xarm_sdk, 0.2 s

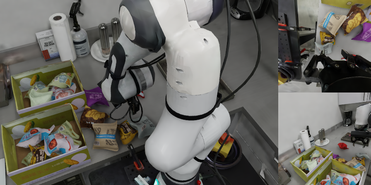R 374 27 159, 0 -1 -100, 99 15 -1, 70. Camera -301 267 1103, 59 -25 -76, -40 -92 -1
arm.set_servo_cartesian([374.1, 26.9, 158.6, -179.7, 0.6, 98.8])
arm.set_gripper_position(677)

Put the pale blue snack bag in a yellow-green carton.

arm.set_servo_cartesian([329.2, -14.9, 110.2, -180.0, 0.0, 95.5])
arm.set_gripper_position(675)
